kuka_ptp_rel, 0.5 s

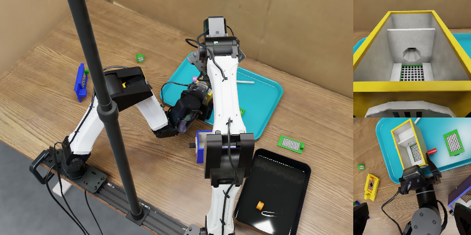R joints 32 106 116 -74 -2 55, 369 -17 288, 39 26 -89, -30 -87 -39, 89. L joints -38 125 50 55 -39 -12, 447 30 72, 96 3 -27, 3 -100 -1, 70. Camera -259 -285 1067, 48 29 -83, 51 -86 -1

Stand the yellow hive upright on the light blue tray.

R: GRIP(89.6)
L: PTP_REL {A1 -0.06, A2 4.16, A3 0.48, A4 3.53, A5 0.01, A6 0.02}
L: GRIP(29.3)
